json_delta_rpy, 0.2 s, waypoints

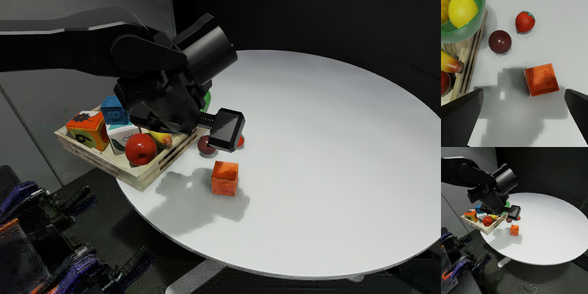R 457 -120 171, 49 19 -85, 34 -94 -1, 75. Camera 205 -414 487, 54 51 -67, 68 -74 -1

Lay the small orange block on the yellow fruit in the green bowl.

{"arm": {"position": {"x": 29.5, "y": -26.5, "z": -39.7}, "rotation": {"roll": -0.9, "pitch": 4.4, "yaw": 5.2}}}
